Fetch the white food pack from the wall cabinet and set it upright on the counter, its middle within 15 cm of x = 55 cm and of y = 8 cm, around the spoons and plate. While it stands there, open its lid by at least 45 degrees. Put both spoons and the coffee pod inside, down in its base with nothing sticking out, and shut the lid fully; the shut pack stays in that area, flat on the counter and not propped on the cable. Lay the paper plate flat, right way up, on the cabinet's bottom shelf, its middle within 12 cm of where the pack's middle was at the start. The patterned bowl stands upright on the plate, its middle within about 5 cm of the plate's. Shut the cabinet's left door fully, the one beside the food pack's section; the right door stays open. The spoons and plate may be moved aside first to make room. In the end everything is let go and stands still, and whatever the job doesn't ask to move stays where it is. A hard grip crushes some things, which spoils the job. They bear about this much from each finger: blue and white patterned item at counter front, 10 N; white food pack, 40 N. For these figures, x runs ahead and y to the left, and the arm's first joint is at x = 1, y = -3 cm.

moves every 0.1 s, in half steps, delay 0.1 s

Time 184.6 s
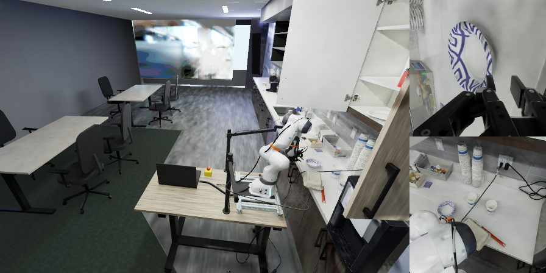C526 R751776665580561501439579503026e678643596

R519506516491508494500
R521502513491506494500
R523500507491506494500
R522498505493504497500
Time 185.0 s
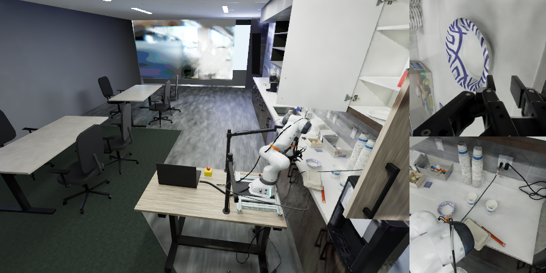C526 R751777666580560500440580503026e678644598

R523498503493504497500
R523496503493504497500
R520498504493504495500
R514500503495502496500
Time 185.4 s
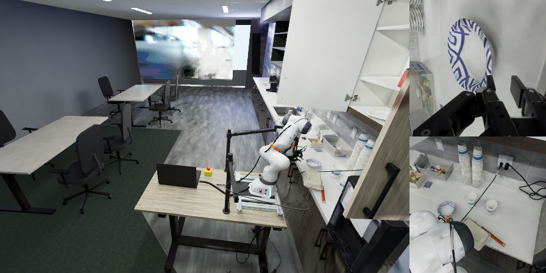C526 R753777666580560498440580503026e679645598

R506504502
hold
hold
R501496496
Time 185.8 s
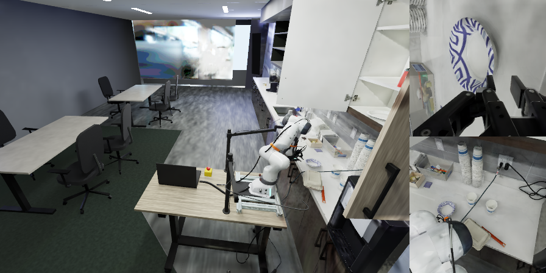C526 R754778667581559497441581501026e679646599

R501496498
R499496497
R498496499
R498496499
R498496499
R498496499
R498496499
R504500500
R510504497
R525512497
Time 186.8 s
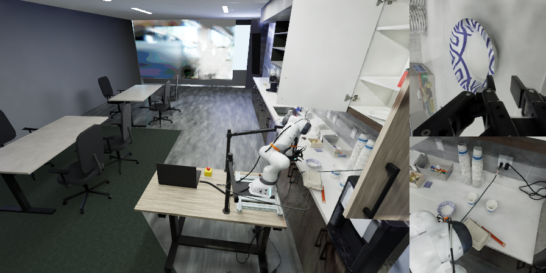C526 R754777666581559496441581501026e680646599

R537522500
R546532503
R549542507
R549546511
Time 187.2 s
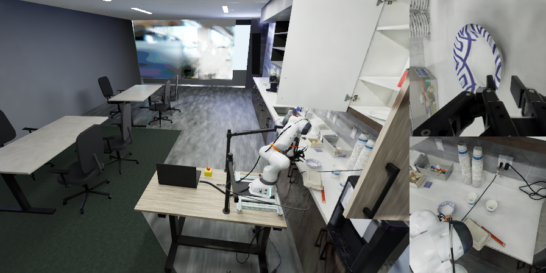C526 R759778665582558495442582502026e681648600

R548544511
R547540512
R548538511500496504500
R548536511502496505500
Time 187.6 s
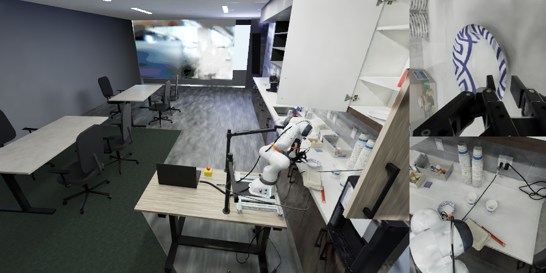C526 R765782665582557495443582502026e684652600

R548536509502496505500
R540534508503496503500
R534532507501494503500
R527530509501494503500
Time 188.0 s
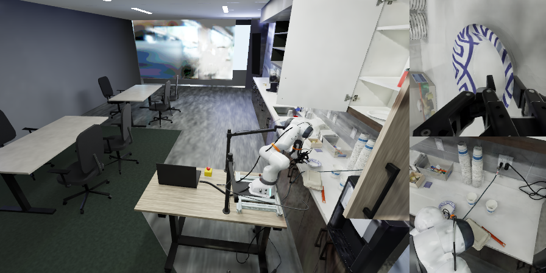C526 R771784665581558494442582503026e686655601

R524528510501494503500
R523526507501496503500
R523526507501496503500
R519524506502496505500
